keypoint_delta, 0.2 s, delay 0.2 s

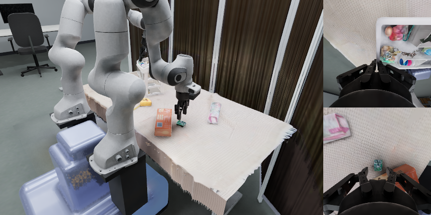R 112 583 960, 0 100 0, -52 0 -85, 60. L -161 430 1526, -37 92 -13, 33 -1 -95, 5. Camera 650, 0 49 87, 100 0 0

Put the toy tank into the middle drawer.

R497503497501500503496499496 L500500500499500505502500495
